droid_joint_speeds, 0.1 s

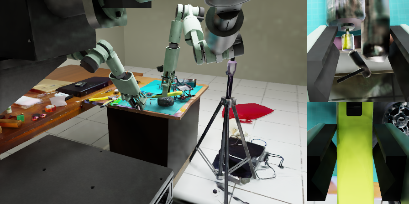R joints 161 -94 -96 -45 23 111 -69, 539 -89 74, -7 12 -99, 99 14 -5, 24. L joints 33 99 -9 -86 -19 96 -98, 462 9 24, 58 -3 -82, -5 -100 0, 34. Camera -424 -506 422, 84 42 -35, 45 -90 0

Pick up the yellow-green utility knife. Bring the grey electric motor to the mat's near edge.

[0.03, 0.00, 0.00, 0.06, 0.00, -0.04, -0.02, 1.00, 0.00, 0.00, 0.00, 0.00, 0.00, 0.00, 0.00, 1.00]
